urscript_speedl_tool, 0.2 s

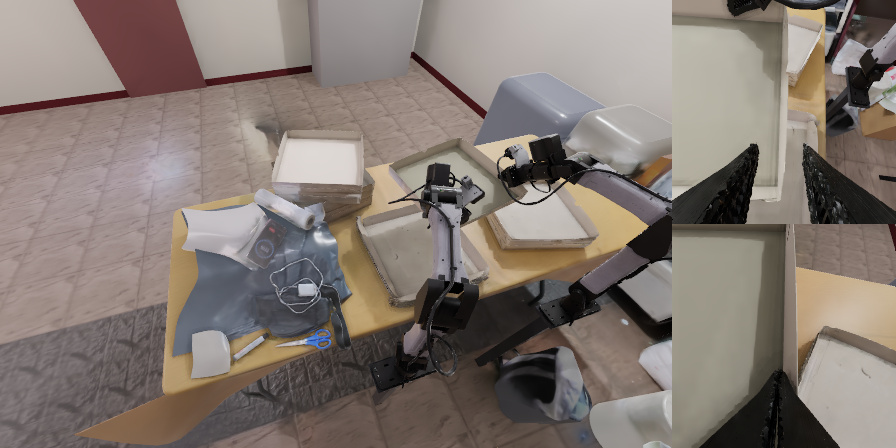R 594 684 766, -25 72 65, 90 -7 43, 3. L 373 646 548, 70 64 31, 43 -3 -90, 40. Camera 950, 0 78 62, 100 0 0

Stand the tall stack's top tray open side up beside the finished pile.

speedl(in_tool([0.001, -0.002, 0.000, 0.04, 0.01, 0.01]), a=5) # right
rq_move(255) # right
speedl(in_tool([0.001, 0.003, 0.003, 0.00, 0.00, 0.00]), a=5) # left
rq_move(93) # left
